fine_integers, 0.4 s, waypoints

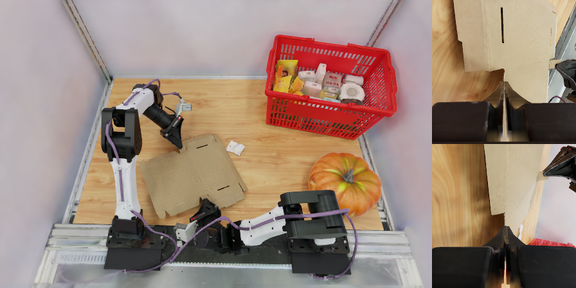R 113 77 61, 71 55 -45, 49 8 87, 1. L 341 182 69, -27 -71 -66, -57 -43 70, 1. Camera -164 17 952, 50 3 -87, 3 -100 -2
11271,7702,6070,13062,20268,14081,97,34064,18199,6907,21291,-8388,163,141

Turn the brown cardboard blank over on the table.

11320,7713,6131,13130,20263,14099,0,33771,18169,7022,21258,-8251,129,1640
